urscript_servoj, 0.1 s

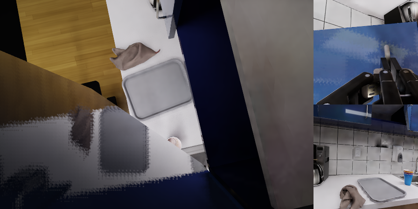R joints 34 -68 -19 -129 -5 112 -18, 327 28 841, 63 43 -64, -57 82 0, 8. Camera 515 -38 1362, 2 6 -100, 97 -23 0
servoj([0.5944, -1.1828, -0.3243, -2.2470, -0.0940, 1.9579, -0.3167])
rq_move(233)

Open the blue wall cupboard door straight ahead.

servoj([0.5769, -1.1984, -0.3321, -2.2272, -0.1041, 1.9139, -0.3212])
rq_move(255)
